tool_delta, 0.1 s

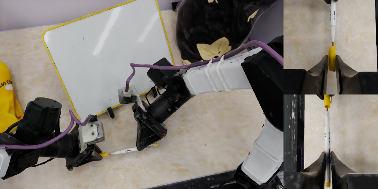R -6 664 296, -73 52 -45, -18 49 86, 9. L -112 663 268, 80 57 19, 22 1 -98, 13. Camera 717, 0 82 57, 100 0 0

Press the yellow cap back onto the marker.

R500500500500500500491 L503500504503499503487
